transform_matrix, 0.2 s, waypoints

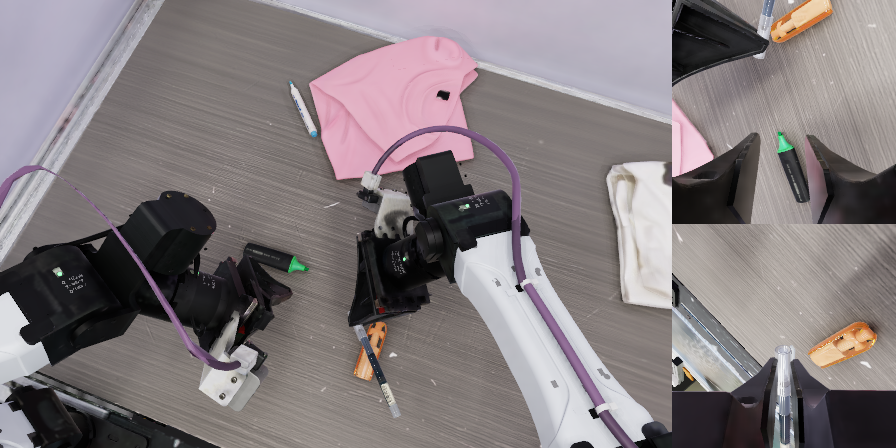R 270 0 81, -27 53 -81, 42 -69 -59, 11. L 235 96 131, 13 -74 -66, -81 31 -50, 34. Camera 148 -16 740, 32 12 -94, 34 -94 -1
right matrix: 0.866 0.422 -0.268 0.270 0.499 -0.688 0.528 0.000 0.039 -0.591 -0.806 0.081; gripper: 0.011
left matrix: -0.577 -0.807 0.126 0.235 -0.593 0.307 -0.744 0.096 0.562 -0.504 -0.656 0.131; gripper: 0.034

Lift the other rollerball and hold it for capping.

right matrix: 0.906 0.411 -0.101 0.284 0.405 -0.773 0.488 -0.036 0.123 -0.483 -0.867 0.087; gripper: 0.000
left matrix: -0.464 -0.881 0.094 0.256 -0.622 0.249 -0.742 0.118 0.630 -0.403 -0.664 0.121; gripper: 0.043
